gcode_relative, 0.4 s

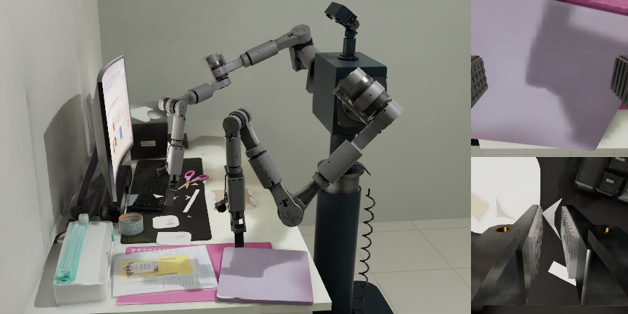R 556 9 52, 16 14 -98, 16 -98 -12, 14. L 367 435 123, -4 0 -100, 2 -100 0, 81. Camera 512 1774 851, -10 -93 -34, -99 10 0

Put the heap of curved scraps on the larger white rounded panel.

T1 G91 G1 X0.1 Y115.1 Z-5.9 A7.4 B-8.5 C2.9 S15.2
